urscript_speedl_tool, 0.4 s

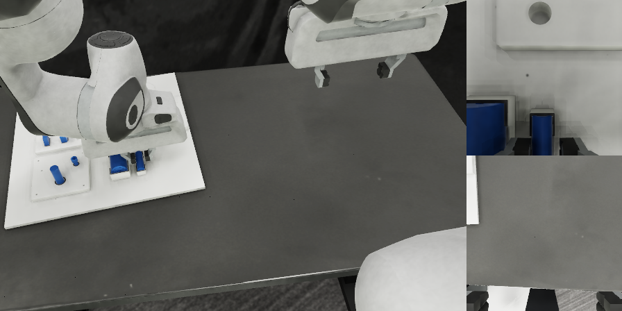R 168 379 490, 2 100 2, 98 -2 19, 78. L -195 669 592, 0 100 1, 97 0 25, 20. Camera 700, 0 75 66, 100 0 0

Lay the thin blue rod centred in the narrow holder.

speedl(in_tool([0.000, 0.000, 0.000, 0.00, 0.00, 0.00]), a=5) # right
rq_move(0) # right
speedl(in_tool([0.026, -0.036, -0.179, 0.00, 0.00, 0.00]), a=5) # left
rq_move(182) # left
